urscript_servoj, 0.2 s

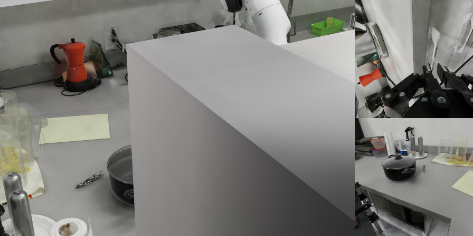R joints -64 44 -31 -144 128 105 120, 63 -454 -6, 62 -55 -56, -20 58 -79, 19. Camera 570 1456 1025, -11 -87 -48, -99 13 0
servoj([-1.1179, 0.7598, -0.5380, -2.5058, 2.2350, 1.8386, 2.0868])
rq_move(199)

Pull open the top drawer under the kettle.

servoj([-1.1388, 0.8731, -0.4713, -2.3981, 2.2575, 1.8189, 2.0865])
